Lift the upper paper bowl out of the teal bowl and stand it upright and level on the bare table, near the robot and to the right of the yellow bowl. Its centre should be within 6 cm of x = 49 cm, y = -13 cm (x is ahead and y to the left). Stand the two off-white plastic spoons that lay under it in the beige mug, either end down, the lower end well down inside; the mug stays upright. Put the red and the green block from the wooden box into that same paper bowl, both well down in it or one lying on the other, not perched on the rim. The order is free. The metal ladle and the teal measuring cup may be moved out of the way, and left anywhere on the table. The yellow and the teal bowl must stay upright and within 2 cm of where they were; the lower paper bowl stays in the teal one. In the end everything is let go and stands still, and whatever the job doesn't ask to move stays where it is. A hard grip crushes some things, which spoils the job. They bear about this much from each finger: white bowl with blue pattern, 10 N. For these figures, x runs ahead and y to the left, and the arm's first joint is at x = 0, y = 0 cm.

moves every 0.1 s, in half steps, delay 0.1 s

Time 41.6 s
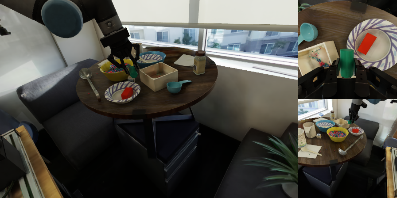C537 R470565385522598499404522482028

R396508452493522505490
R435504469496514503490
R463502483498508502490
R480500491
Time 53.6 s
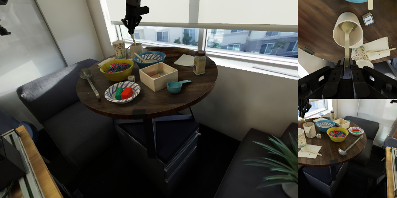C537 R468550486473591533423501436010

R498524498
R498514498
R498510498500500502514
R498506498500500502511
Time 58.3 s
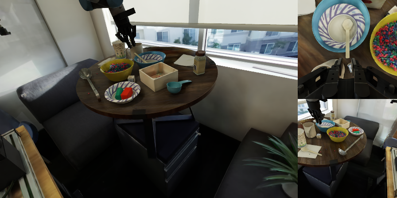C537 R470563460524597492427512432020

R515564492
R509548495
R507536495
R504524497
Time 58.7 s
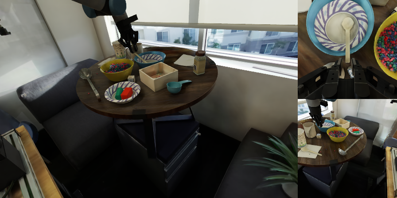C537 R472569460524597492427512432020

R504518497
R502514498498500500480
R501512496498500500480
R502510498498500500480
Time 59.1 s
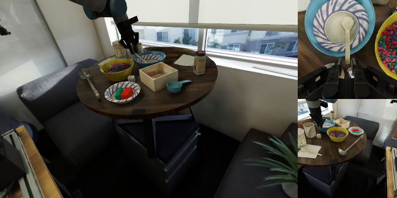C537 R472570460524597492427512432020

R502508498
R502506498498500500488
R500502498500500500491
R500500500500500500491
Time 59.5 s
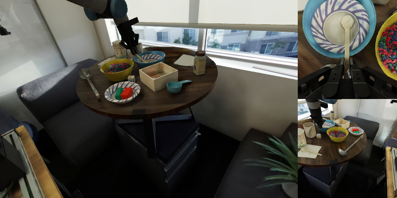C537 R472571459524597491427511432010

R500498500500500500491
hold
R500468500
R500436500
R499388508510500511491
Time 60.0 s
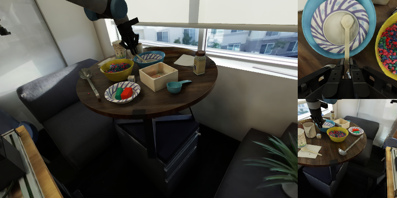C537 R472570459523597491427511432010

R501344518519500519491
R501308534536500537491
R501286546550500551491
R497296565562500564491
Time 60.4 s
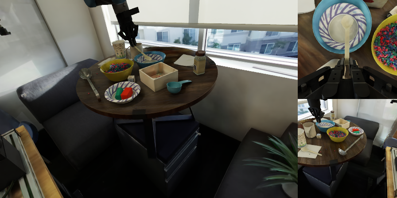C537 R472557461515599497426509433010

R495310579567500571491
R491342594571500575491
R489370607572500577491
R489404603565502569491
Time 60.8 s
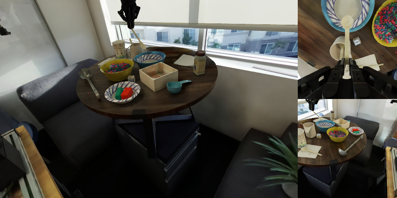C537 R471534471483595526424504435010

R491430594557502560491
R496454567541502543491
R498470545526500527491
R499482524514500514491
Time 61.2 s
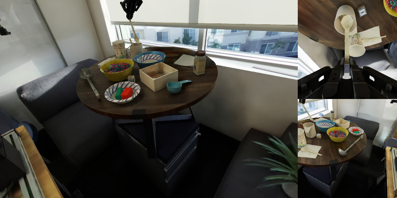C537 R470527481463582544423500436010

R500488512507500507491
R501492506
R501494504
R500496502
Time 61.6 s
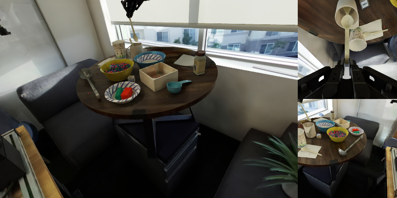C537 R470525483459578548423499436010

hold
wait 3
R500526498
R500552498
R500586498
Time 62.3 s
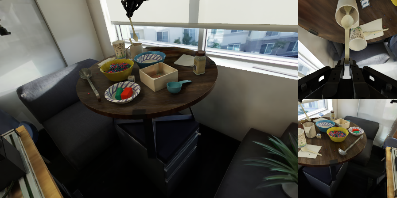C537 R470526483460578548423500436010

R500614498
R500622498
R498622498
R498604498
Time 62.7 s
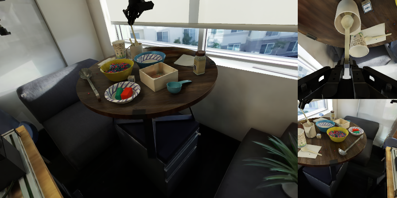C537 R470537483460578548423500436010

R498588498
R498562498
R498542498
R498526498
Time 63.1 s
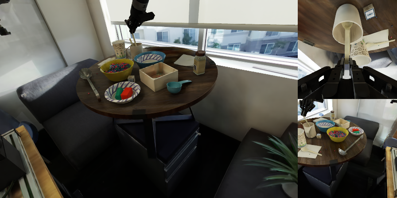C537 R470548483460578548423500436010

R498516498
R498510498500500500514
R498504498500500500511
R500500500500500500511
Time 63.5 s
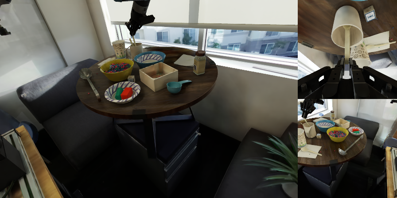C537 R470550483460578548423500436010

R500496500500500500511
R500494500500500500509
R500494500
R500494502
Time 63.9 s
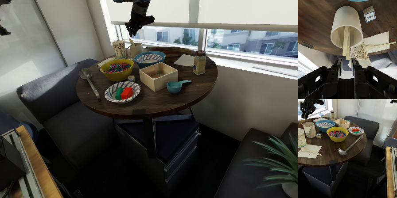C537 R470550483460578548423500436020

R502494502
R502494502
R502496502
hold
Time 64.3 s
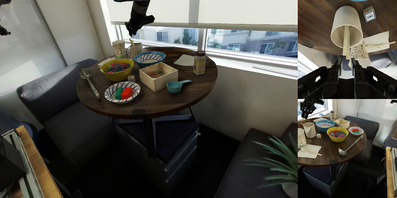C537 R470550483460578548423500436020

hold
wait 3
R508482489
R519464475
R520436471
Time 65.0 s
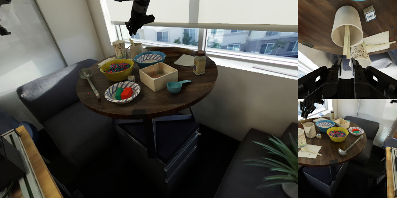C537 R471549483460578548423500436020

R520410469
R509412450502500500540
R500424431502500500540
R493446422502500500540
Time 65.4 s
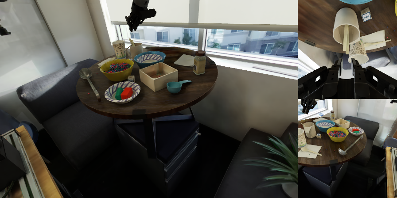C537 R473542479459578548423499436020

R486466417502500500540
R489478435500500500540
R489486455500500500526
R494490475500500498511
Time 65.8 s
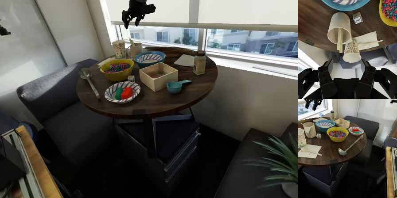C537 R472537470459578548423499436060

R496492486500500498510
R497494492500500498505
R499494494
R499496496
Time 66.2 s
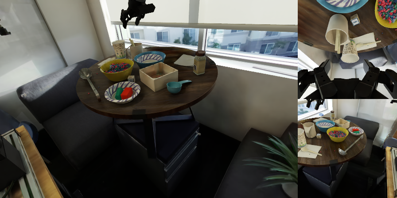C537 R471536468459578548423500436070

R500496498
hold
hold
hold
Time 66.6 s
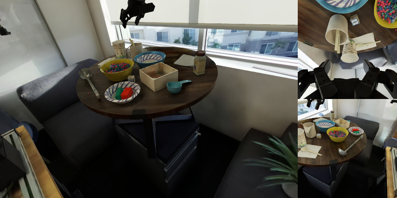C537 R471536468460578548423500436070

hold
hold
hold
hold
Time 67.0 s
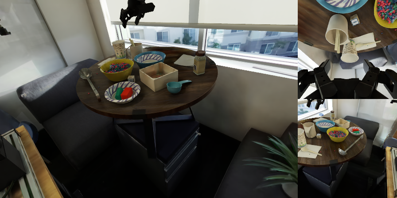C537 R471536468460578548423500436070

hold
hold
hold
hold
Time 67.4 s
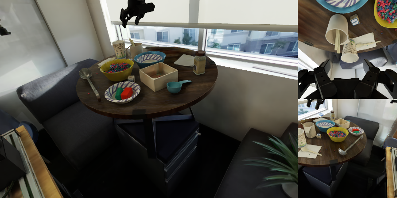C537 R471536468460578548423500436070

hold
hold
hold
hold
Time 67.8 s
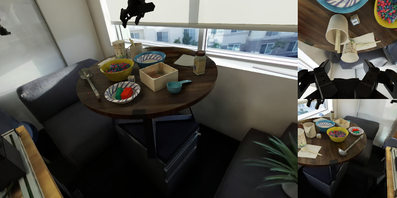C537 R471536468460578548423500436070

done
